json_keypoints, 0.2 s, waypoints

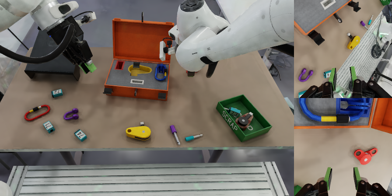R 574 -197 90, 25 -18 -95, 96 -7 27, 43. L 436 184 215, -31 -51 -80, -47 -65 59, 28. Camera -135 12 713, 66 -3 -75, -2 -100 2
{"right": {"points": [543.4, -175.0, 204.4, 543.7, -194.7, 81.9, 604.2, -198.8, 99.0]}, "left": {"points": [473.5, 245.1, 310.9, 425.0, 168.5, 228.8, 447.7, 199.4, 200.4]}}

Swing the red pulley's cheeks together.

{"right": {"points": [558.2, -176.7, 197.3, 556.3, -203.1, 75.9, 618.2, -196.7, 90.4]}, "left": {"points": [473.7, 245.1, 311.2, 425.1, 168.4, 229.1, 447.9, 199.6, 200.5]}}
